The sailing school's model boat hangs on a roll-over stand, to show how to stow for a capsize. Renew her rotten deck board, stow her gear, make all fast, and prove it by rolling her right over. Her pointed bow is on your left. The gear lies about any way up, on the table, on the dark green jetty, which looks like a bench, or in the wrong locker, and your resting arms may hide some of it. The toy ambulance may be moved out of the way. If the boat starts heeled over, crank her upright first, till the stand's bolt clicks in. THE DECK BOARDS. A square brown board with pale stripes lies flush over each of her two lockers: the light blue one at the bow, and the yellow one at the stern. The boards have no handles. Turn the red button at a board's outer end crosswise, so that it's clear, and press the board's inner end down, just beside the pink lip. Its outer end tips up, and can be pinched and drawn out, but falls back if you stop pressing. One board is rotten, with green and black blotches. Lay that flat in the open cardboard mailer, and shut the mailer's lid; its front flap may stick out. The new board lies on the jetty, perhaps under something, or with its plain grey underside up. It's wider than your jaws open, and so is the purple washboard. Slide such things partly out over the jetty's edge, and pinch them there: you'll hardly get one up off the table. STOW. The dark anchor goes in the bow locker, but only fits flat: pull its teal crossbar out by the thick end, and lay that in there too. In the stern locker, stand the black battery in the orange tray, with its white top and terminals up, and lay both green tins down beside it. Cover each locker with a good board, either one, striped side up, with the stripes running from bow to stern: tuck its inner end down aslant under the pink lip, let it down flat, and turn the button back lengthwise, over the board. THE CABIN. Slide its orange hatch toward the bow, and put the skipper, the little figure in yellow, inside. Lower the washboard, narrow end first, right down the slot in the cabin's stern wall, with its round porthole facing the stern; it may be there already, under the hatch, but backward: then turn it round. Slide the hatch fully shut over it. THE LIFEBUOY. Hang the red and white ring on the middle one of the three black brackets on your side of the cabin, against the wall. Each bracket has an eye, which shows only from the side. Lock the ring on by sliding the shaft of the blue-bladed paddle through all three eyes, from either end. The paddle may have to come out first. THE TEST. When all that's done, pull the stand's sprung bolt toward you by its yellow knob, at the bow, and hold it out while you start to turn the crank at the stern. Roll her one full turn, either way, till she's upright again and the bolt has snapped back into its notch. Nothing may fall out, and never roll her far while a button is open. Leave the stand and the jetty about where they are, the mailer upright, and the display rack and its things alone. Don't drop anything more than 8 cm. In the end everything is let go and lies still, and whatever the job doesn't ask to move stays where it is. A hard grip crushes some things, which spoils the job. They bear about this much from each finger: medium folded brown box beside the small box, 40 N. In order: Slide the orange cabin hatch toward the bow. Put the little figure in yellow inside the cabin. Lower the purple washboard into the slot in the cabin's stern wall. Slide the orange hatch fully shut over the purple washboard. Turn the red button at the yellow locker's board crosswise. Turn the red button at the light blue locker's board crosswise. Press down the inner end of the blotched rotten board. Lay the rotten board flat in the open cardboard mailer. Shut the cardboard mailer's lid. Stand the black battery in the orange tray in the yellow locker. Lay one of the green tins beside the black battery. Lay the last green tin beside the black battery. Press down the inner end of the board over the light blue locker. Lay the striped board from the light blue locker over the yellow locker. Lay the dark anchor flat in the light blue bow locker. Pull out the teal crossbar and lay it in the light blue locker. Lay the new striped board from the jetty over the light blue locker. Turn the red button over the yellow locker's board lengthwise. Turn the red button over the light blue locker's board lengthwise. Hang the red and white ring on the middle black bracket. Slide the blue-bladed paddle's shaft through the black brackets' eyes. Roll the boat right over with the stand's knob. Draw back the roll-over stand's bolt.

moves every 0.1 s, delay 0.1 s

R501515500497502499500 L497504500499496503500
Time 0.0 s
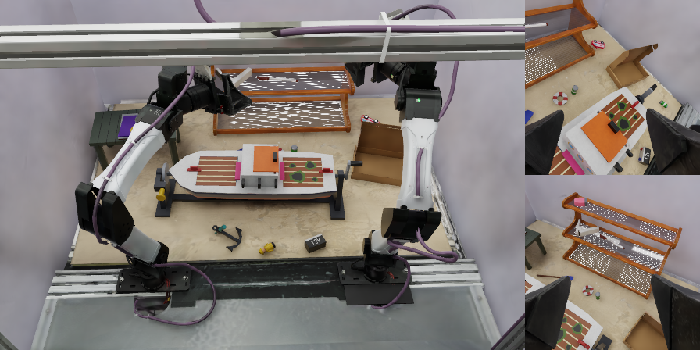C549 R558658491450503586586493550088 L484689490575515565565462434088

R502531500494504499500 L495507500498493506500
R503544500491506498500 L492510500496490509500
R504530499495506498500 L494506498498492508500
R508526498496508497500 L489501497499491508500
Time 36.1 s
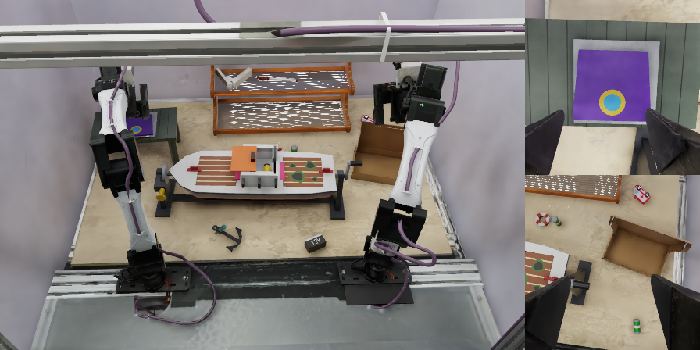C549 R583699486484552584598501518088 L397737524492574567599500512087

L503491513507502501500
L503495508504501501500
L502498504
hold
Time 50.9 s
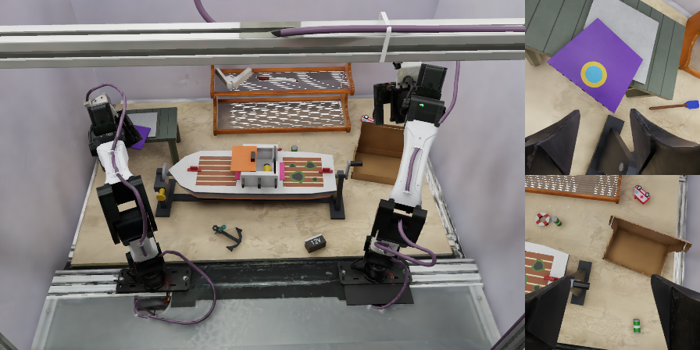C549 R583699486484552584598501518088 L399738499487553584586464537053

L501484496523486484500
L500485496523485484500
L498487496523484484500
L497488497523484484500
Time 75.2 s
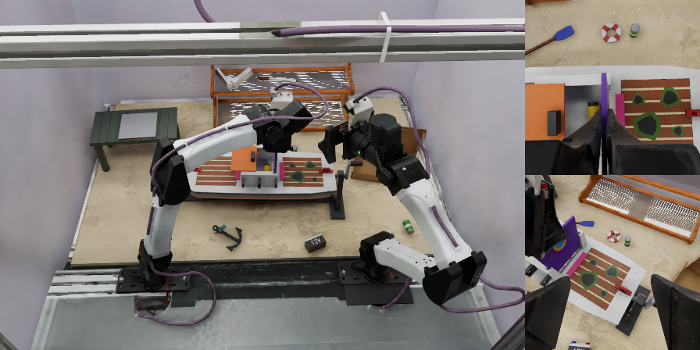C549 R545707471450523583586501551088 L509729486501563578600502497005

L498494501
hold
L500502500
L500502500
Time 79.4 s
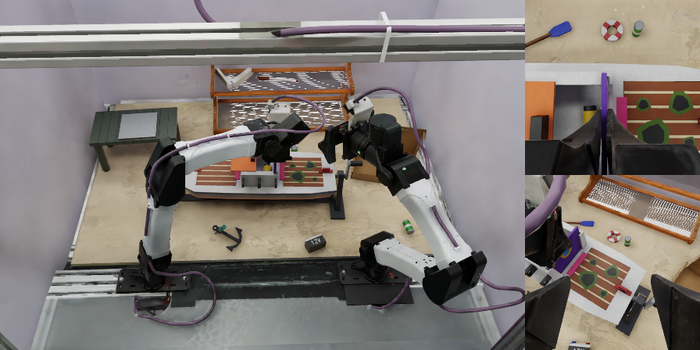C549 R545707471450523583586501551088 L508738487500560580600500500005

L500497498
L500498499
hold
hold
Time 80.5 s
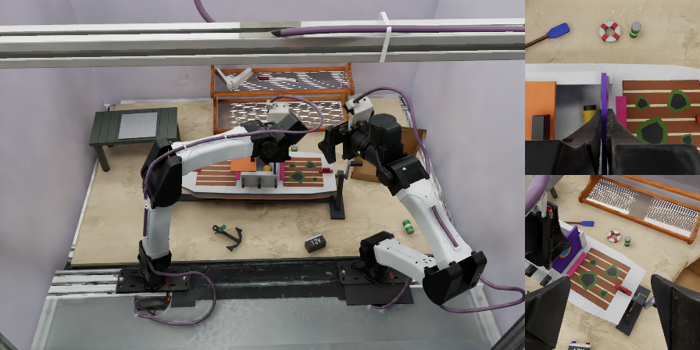C549 R545707471450523583586501551088 L508738487503560580600498498005

L500522500498500503496
L500525500498499503496
L500527500498499503496
L500530500497499503496
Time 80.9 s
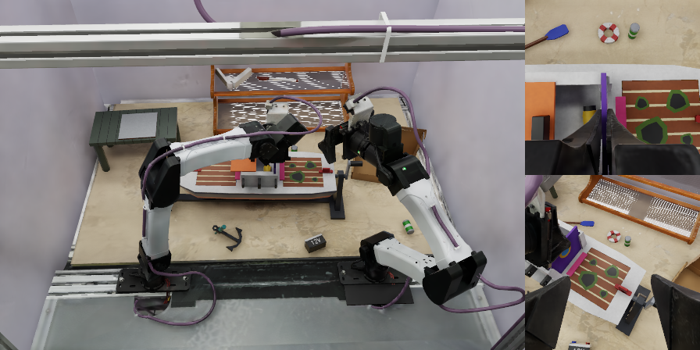C549 R545707471450523583586501551088 L508738487504558581600497497005

L500533500497499503496
L501532500496499503496
L501532499496499504496
L502530499495499504496
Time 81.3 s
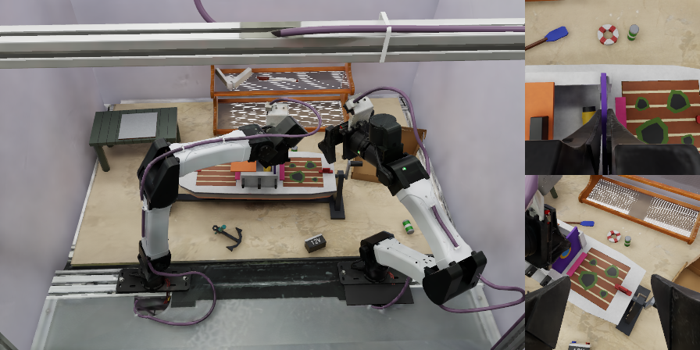C549 R545707471450523583586501551088 L508738487504557582600497497005

L502530499495499504496
L501530499495499503496
L501530499495499503496
L501529499495499503496
L502527498495499503496
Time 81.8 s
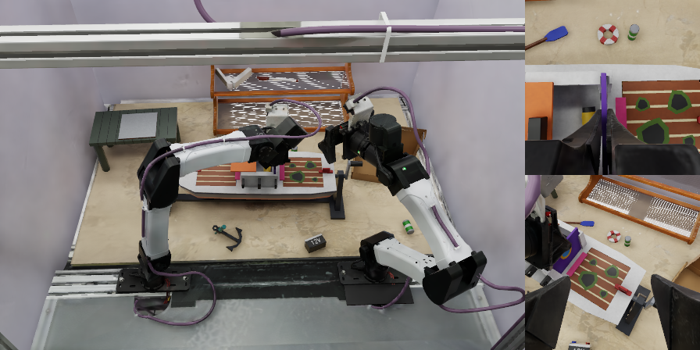C549 R545707471450523583586501551088 L508739487504557582600497497005

L502525498495499503496
L501520498496499503496
L501508498
L501508498497501501496
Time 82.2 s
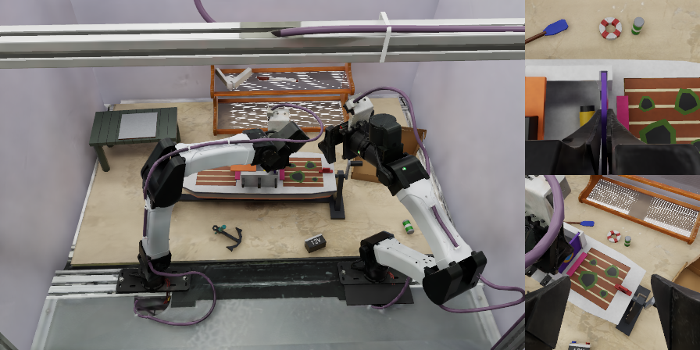C549 R545707471450523583586501551088 L508744487502558581600499498005

L501505498497501501514
L501503498497501501511
L501503498497501501509
L501497500
L502489502
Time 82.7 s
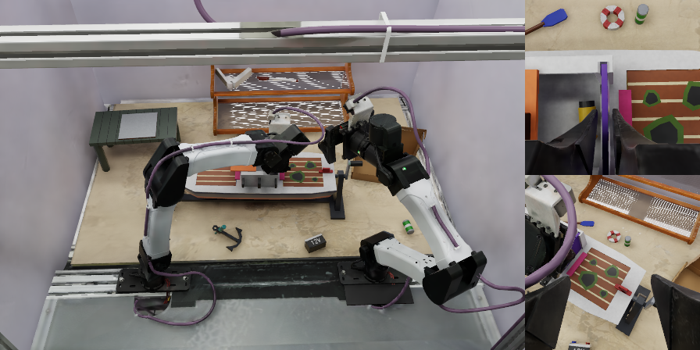C549 R545707471450523583586501551088 L508748485501562578600502498015

L502487504503500497500
L502487504503500497500
L502488503503500497500
L502488503503500498500
L502488503503500498500
L502488503503500498500
L502488503502500497500
L502488503502500497500
L502489503502500498500
L502491502
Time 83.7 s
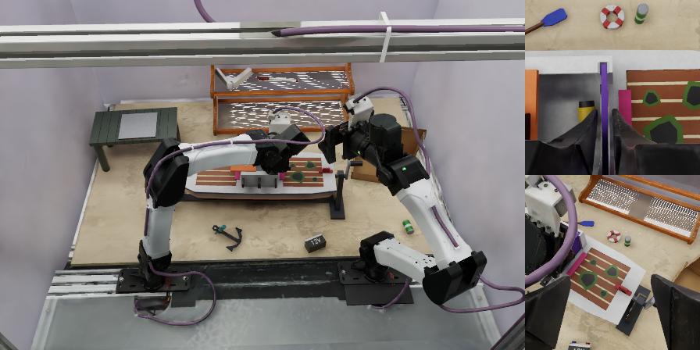C549 R545707471450523583586501551088 L508747485501562578600501498015

L501494501
L500498500
hold
hold
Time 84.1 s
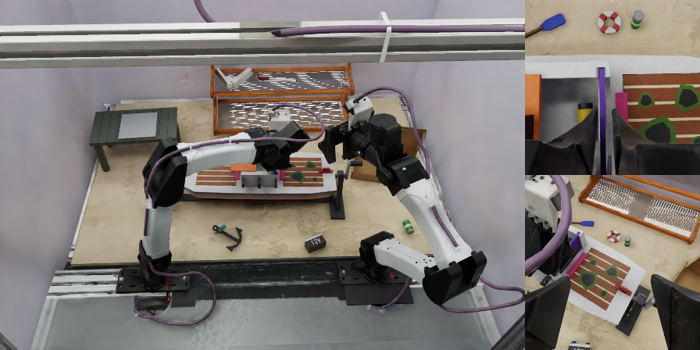C549 R545707471450523583586501551088 L509745486502561579600500497015

hold
L499492500
L499483500
L498474500
L496473499
L495476498
L494479497498500503500
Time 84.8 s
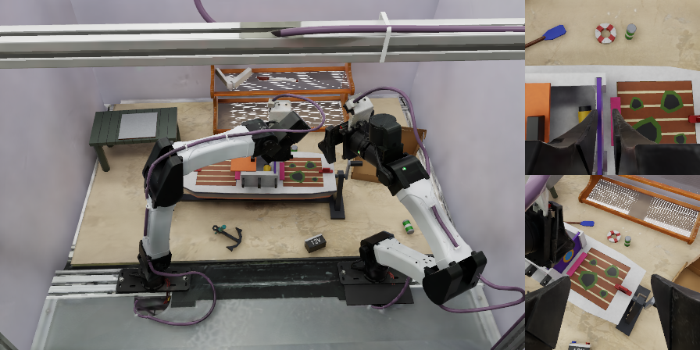C549 R545707471450523583586501551088 L510735487504559581600496497015

L487483495491500505515
L480486493483500506515
L472499492478501507511
L469520490475501508500
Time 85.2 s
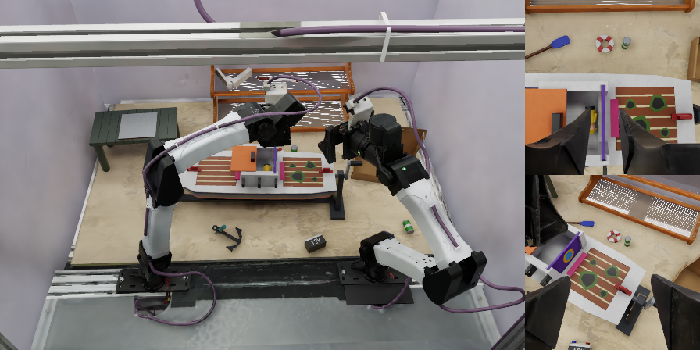C549 R545707471450523583586501551088 L509722487506559581600493498029

L469542485473503511500
L481542483477504510500
L487535484481504507500
L490530485483504505500
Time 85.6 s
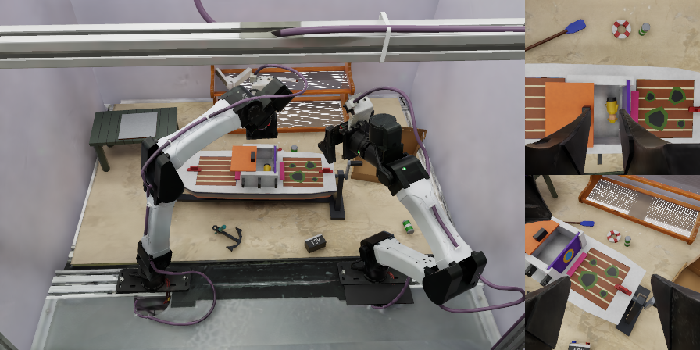C549 R545707471450523583586501551088 L499721488503571570600496501030

L489527487484503505500
L488526488485502504500
L488524489486502504500
L489522488487503504500
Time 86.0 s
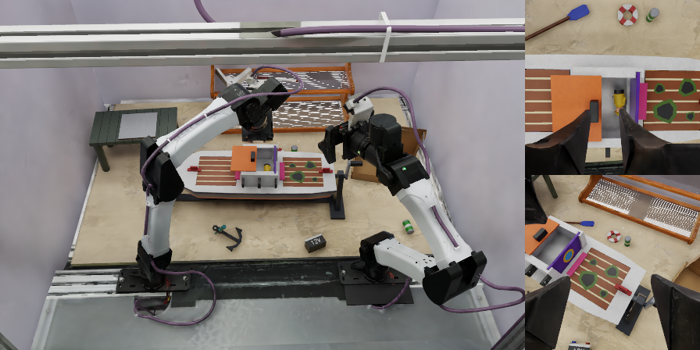C549 R545707471450523583586501551088 L496724487502576565600497500030

L489521487487503504500
L489520487488503504500
L491519487489502503500
L493517488491502503500
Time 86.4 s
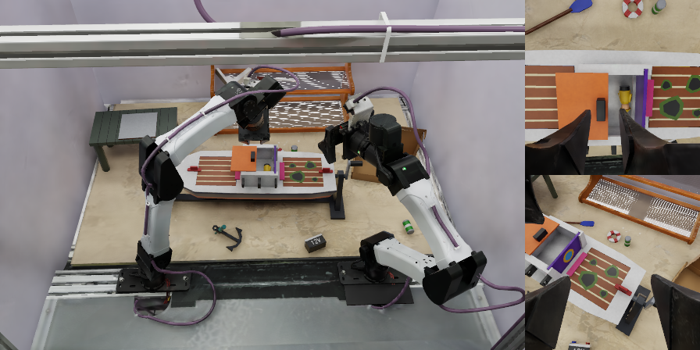C549 R545707471450523583586501551088 L494725487502580561600497500030

L495517488492502503500
L496516489492502503500
L497516489492502503500
L497516490492502503500
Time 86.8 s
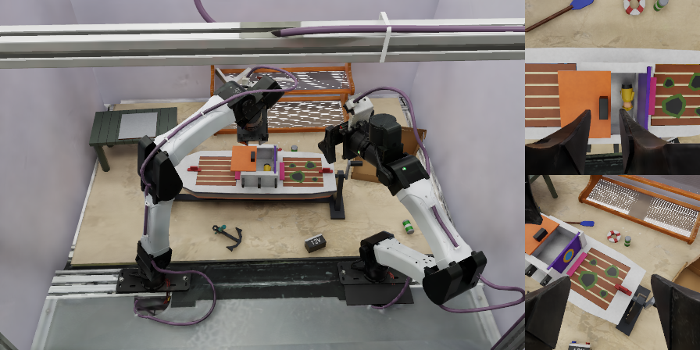C549 R545707471450523583586501551088 L493726486503580559600497499030

L497515491493502503500
L498511494495501503500
L499506497
L500502500
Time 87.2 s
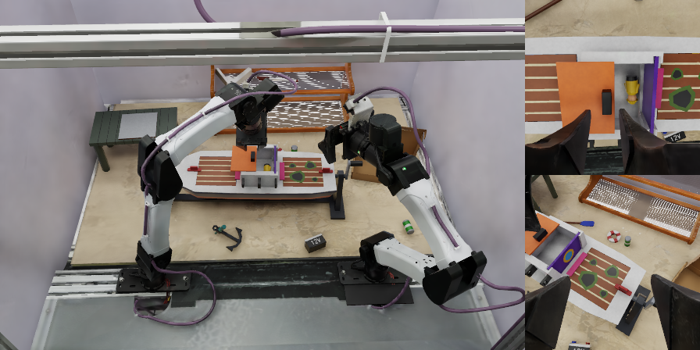C549 R545707471450523583586501551088 L492729483501584554600499498030

L501502501
L502501502
L502501502
L502501502
L502501502
L502501502
L502501502
L502501502
L501501502
L501500502
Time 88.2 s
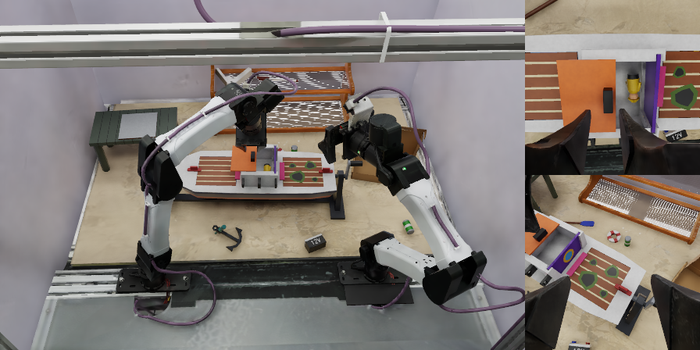C549 R545707471450523583586501551088 L492729483501584554600500498030

L501499502
L501498501
L500498502
L500498502
L500498502
L501507502
L501517503502500499500
L506522503502500499494
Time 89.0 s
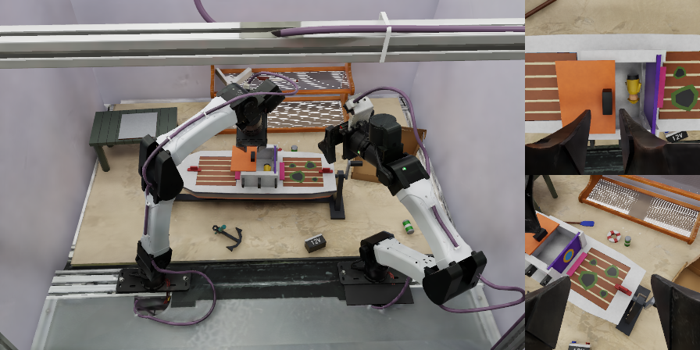C549 R545707471450523583586501551088 L492730484501584554600500498030

L508522501502499499494
L517506502503499497495
L524499502504499497500
L530500499
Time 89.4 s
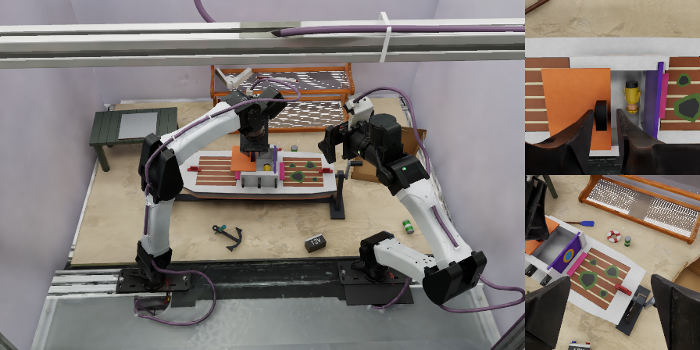C549 R545707471450523583586501551088 L494736485500584554600501499024

L536500498
L535500496
L529500495
L522500495
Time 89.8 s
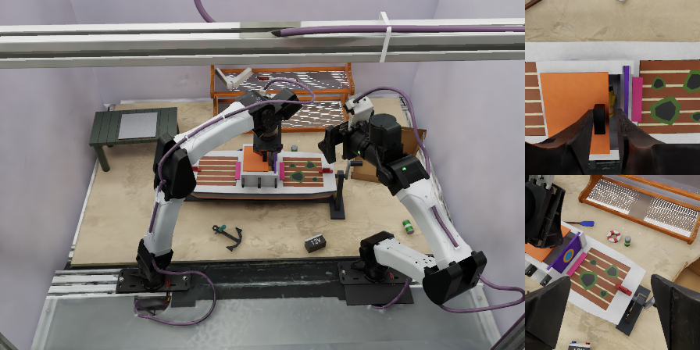C549 R545707471450523583586501551088 L504736486501583555600500497024

L514500494
L512500494
L511500494
L514500494
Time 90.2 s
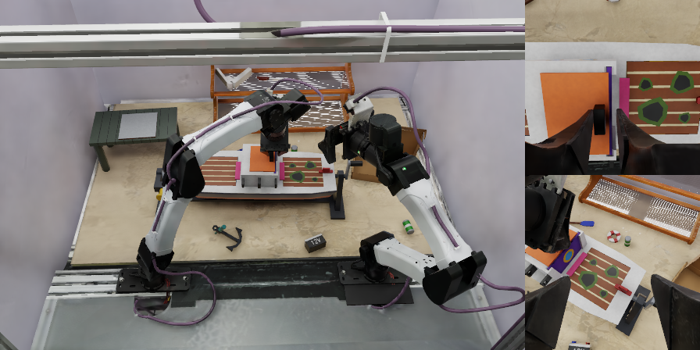C549 R545707471450523583586501551088 L508736486500583556600501498024

L515500494
L514500494
L514500494
L512501494
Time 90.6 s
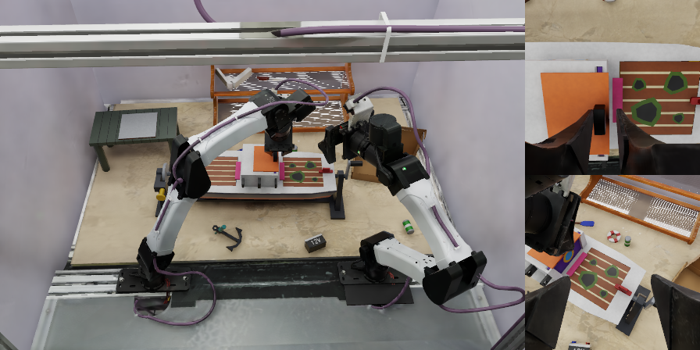C549 R545707471450523583586501551088 L510736486499583555600502499024

L513500494
L513500494500500496500
L512500494499501496500
L513500494499501496500
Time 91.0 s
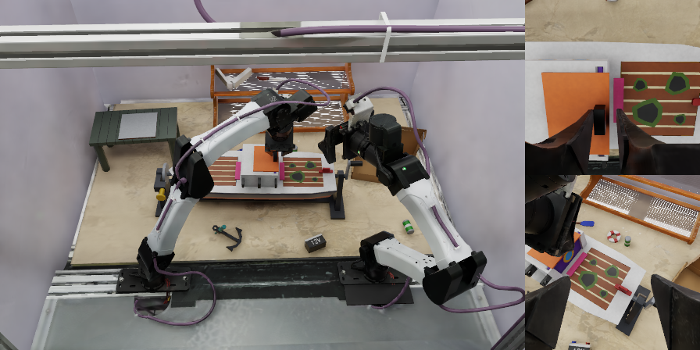C549 R545707471450523583586501551088 L510736486498583555600503499024

L513500494499501496500
L512500494500501496500
L512500494500501495500
L512500495499501495500
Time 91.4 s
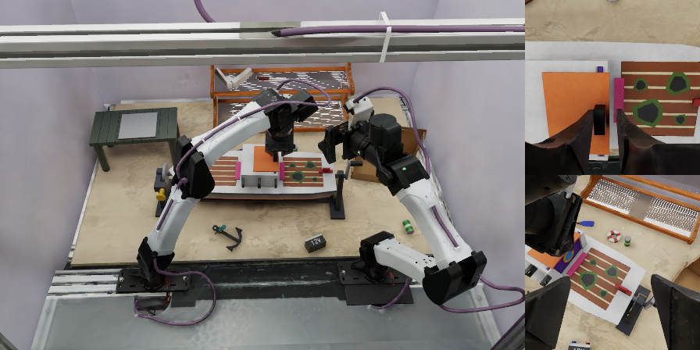C549 R545707471450523583586501551088 L510736486497583555600504499024

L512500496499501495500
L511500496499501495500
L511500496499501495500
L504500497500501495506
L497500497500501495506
